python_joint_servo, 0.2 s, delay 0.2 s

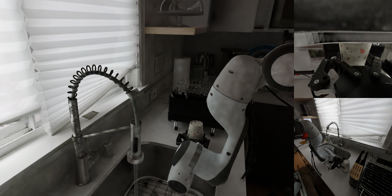R joints -19 27 14 -133 -103 85 159, 467 -315 57, 4 -100 5, 100 4 0, 75. Camera 321 529 557, 41 -84 -36, -90 -44 0
arm.servo_j([-0.337, 0.477, 0.238, -2.318, -1.790, 1.482, 2.782])
arm.gripper.move(0.075)

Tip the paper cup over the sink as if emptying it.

arm.servo_j([-0.334, 0.481, 0.237, -2.319, -1.785, 1.476, 2.789])
